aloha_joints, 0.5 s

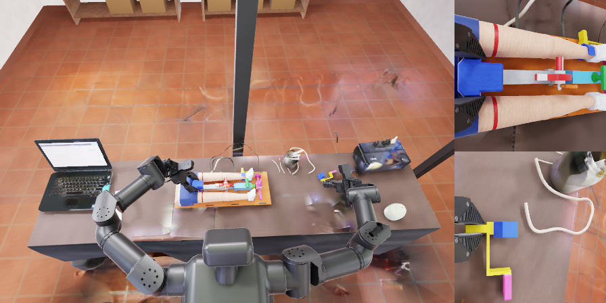R joints -43 -77 54 -62 -60 31 42, 504 -600 27, 49 25 -83, 30 -95 -11, 12. L joints -92 53 -99 -93 40 27 -57, 492 146 101, 1 -50 -87, -100 0 -1, 52. Camera -82 -1 1339, 53 -2 -84, -4 -100 0
[-1.602, 0.932, -1.733, -1.618, 0.707, 0.476, -0.992, 0.48, -0.755, -1.339, 0.951, -1.078, -1.050, 0.541, 0.732, 0.11]

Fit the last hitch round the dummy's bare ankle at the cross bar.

[-1.602, 0.932, -1.733, -1.618, 0.707, 0.476, -0.992, 0.38, -0.747, -1.451, 0.936, -1.207, -1.119, 0.583, 0.707, 0.01]
